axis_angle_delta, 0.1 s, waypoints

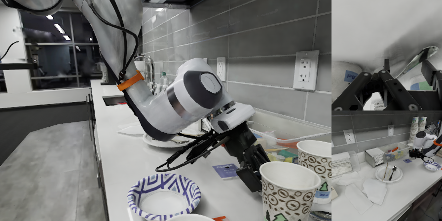R 589 -351 13, 17 -56 -81, 96 26 2, 53. Camera 142 -521 302, 63 74 -22, 76 -65 -4

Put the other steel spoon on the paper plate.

position: -1.6 0.4 -0.4; rotation: 0.00 0.09 -1.00 6.8; gripper: 1.3
